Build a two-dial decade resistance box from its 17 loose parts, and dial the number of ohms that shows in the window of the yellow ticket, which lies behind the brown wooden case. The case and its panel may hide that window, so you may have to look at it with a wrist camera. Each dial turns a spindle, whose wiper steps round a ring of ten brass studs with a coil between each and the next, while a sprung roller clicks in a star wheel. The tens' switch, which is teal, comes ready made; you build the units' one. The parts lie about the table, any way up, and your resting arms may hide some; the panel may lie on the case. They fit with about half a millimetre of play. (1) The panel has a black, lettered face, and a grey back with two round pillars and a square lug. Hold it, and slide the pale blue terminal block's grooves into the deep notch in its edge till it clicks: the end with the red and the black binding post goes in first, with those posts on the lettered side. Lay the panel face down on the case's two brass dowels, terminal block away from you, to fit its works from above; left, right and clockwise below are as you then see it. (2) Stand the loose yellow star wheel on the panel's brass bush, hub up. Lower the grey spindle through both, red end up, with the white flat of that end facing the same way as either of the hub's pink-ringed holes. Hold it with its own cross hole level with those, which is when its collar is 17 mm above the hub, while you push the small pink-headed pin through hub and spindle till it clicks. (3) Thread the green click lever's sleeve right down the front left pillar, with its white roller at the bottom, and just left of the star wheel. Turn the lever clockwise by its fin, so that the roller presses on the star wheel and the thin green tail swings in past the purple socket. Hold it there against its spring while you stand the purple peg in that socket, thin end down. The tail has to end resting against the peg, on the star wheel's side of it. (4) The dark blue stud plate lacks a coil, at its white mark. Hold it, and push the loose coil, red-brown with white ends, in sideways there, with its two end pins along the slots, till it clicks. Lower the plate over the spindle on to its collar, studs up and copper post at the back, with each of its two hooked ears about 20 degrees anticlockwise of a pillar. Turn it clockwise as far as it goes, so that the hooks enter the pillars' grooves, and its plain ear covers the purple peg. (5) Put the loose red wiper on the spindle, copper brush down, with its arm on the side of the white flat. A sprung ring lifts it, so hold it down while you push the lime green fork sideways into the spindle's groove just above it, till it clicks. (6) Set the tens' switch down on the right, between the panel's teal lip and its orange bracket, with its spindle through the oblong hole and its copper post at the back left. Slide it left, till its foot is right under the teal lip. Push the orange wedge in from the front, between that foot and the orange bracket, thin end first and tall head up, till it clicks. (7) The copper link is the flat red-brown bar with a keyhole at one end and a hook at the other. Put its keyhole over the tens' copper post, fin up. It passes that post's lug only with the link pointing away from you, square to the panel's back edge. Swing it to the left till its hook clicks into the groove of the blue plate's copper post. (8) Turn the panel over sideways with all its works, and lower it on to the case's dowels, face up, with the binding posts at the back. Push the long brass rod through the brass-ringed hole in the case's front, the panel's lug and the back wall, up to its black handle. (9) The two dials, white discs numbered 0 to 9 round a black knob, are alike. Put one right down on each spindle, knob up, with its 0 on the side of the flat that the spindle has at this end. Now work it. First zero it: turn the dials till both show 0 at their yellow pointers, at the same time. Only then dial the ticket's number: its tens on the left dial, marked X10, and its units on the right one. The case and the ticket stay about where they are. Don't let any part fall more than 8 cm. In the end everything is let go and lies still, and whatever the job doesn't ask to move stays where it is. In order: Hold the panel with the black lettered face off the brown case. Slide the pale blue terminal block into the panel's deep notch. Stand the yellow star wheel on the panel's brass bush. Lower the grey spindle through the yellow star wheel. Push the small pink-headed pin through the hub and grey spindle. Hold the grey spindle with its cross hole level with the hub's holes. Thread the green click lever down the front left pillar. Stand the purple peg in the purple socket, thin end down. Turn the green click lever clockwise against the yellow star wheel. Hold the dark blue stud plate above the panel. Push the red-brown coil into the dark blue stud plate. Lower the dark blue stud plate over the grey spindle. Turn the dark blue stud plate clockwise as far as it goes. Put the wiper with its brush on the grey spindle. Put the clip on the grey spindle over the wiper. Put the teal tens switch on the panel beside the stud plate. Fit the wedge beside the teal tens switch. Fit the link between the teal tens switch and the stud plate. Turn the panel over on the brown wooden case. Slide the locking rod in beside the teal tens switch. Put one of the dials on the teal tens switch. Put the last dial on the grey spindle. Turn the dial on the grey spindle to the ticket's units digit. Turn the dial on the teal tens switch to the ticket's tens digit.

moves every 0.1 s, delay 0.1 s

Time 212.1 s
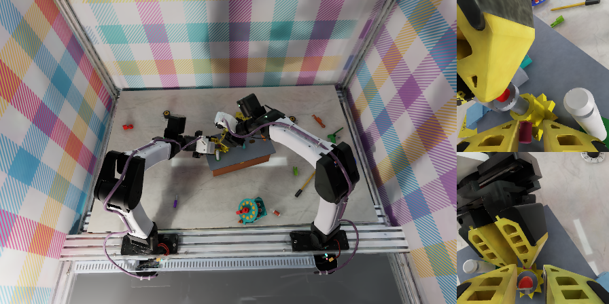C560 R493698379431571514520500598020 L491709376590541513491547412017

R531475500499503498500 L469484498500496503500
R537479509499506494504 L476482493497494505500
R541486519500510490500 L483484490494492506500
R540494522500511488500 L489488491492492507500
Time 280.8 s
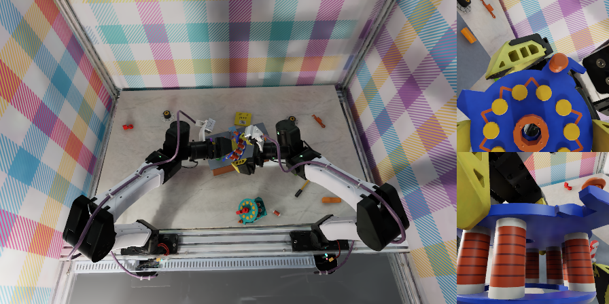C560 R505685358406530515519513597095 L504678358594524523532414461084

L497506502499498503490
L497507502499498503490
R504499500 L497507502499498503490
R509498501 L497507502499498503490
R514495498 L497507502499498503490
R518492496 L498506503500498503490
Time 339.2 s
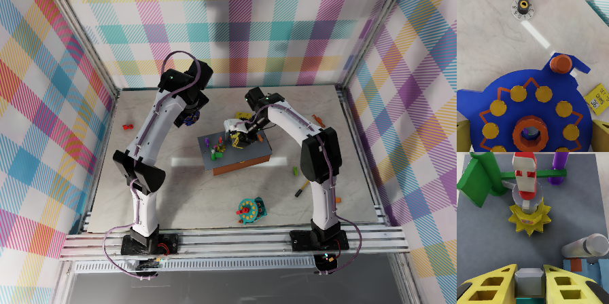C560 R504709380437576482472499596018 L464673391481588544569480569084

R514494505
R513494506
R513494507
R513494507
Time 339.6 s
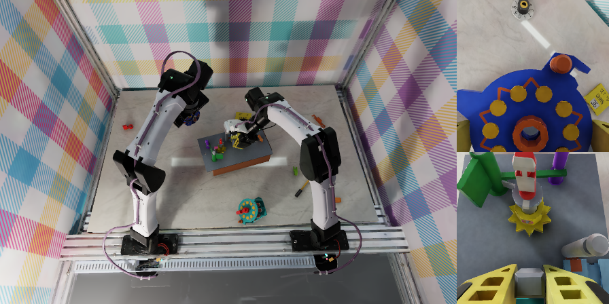C560 R504709380438576480470500595018 L464673391481588544569480569084

R513494508
R512495508
R511497508502501498490
R510499507503501497490
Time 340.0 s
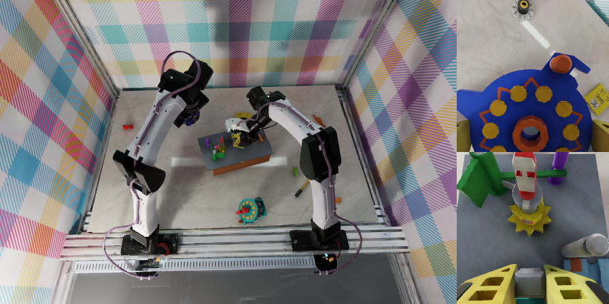C560 R505708380435573478469501595018 L464673391481588544569480569084

R509500506503502496490
R505500503502501497490
R491496493
R486495492501497502490
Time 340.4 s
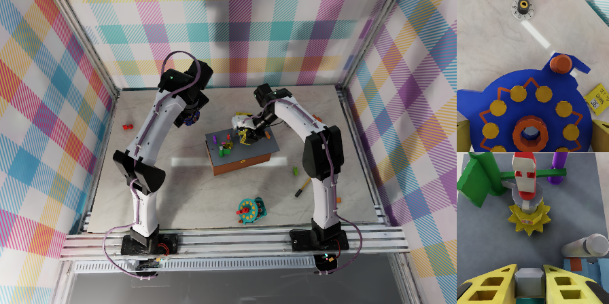C560 R511709384438577483473500596018 L464673391481588544569480569084

R487495492500497502490
R488496493500498502490
R492496495
R496496499
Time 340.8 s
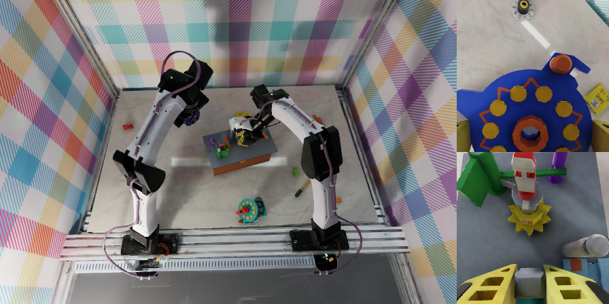C560 R508709382439577482470500596018 L464673391481588544569480569084

R499495501500501503490
R500495502500501503490
R500496502500501503490
R499495501500502503490
R499495500499502503490
R499496499499502503490
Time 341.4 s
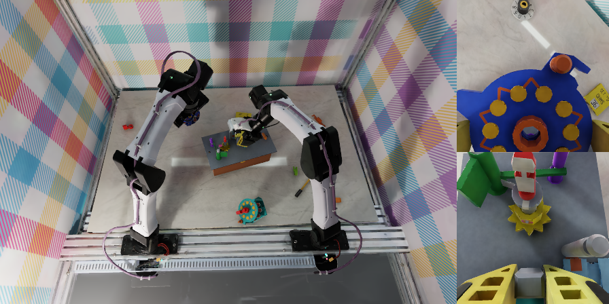C560 R508709382440577481470500596018 L464673391481588544569480569084

R499495499500501503490
R500497499
R499497498
R499500498
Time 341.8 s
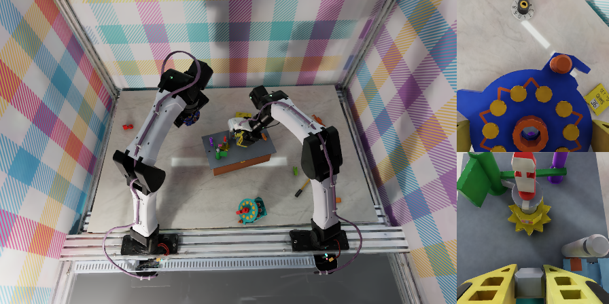C560 R508709382438577482472499596018 L464673391481588544569480569084

R499502498
R499502498
R499501497
R499501497
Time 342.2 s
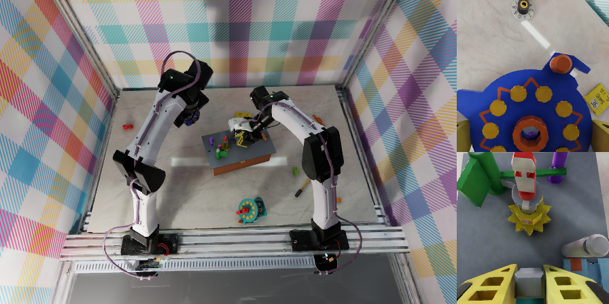C560 R508709382438576483472498596018 L464673391481588544569480569084

R499502497
R499502497
R499502498
R499502498
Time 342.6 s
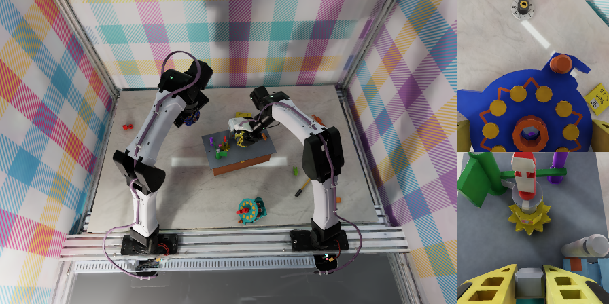C560 R508709382437576483472498596018 L464673391481588544569480569084

R499502498
R499502498
R500502498
R500502499
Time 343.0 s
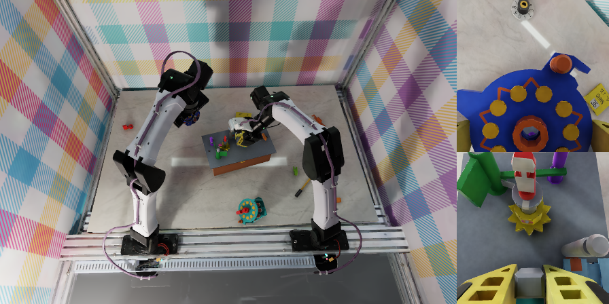C560 R508709382437576483472498596018 L464673391481588544569480569084

R501502499
R500503499
R500501499
R500500499
R501500499499499500490
hold
R500501499
R500502499
R500502499
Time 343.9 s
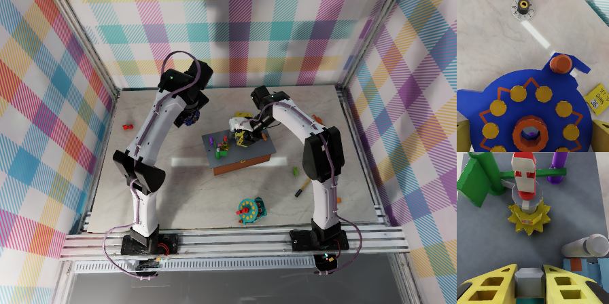C560 R508709382436575483472498596018 L464673391481588544569480569084

R500502499
R500502499
R500502499
R500502499
R500502499
R500502499
R500502500
R500502500
R500502500
R500502500
R501502500
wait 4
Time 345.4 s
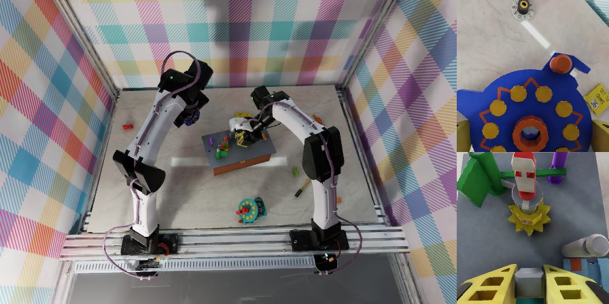C560 R508709382437575482471498596018 L464673391481588544569480569084

R500503501500500498490
R500504501
R500504500501500497490
R500505500501500497490
